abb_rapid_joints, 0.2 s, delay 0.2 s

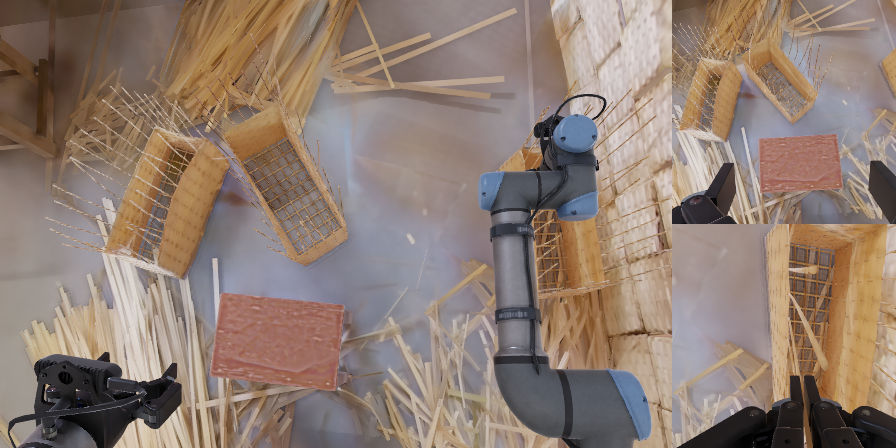R joints -83 -149 -37 -87 86 -7, 854 -321 88, -3 -8 -100, 23 -97 7, 4. L joints 71 -103 47 -61 -81 -16, 368 328 728, 48 0 -88, -2 -100 -1, 88. Camera 438 2 1512, 18 12 -98, 13 -99 -10
T_ROB_R: MoveAbsJ [-82.9,-149.0,-36.5,-87.0,85.8,-7.0], vmax, fine, tool0;
T_ROB_R: g_MoveTo 4.2;
T_ROB_L: MoveAbsJ [71.2,-103.0,46.9,-61.2,-80.9,-16.3], vmax, fine, tool0;
T_ROB_L: g_MoveTo 87.6;

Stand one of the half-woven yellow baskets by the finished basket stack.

T_ROB_R: MoveAbsJ [-82.9,-149.1,-36.5,-87.0,85.8,-7.0], vmax, fine, tool0;
T_ROB_R: g_MoveTo 43.5;
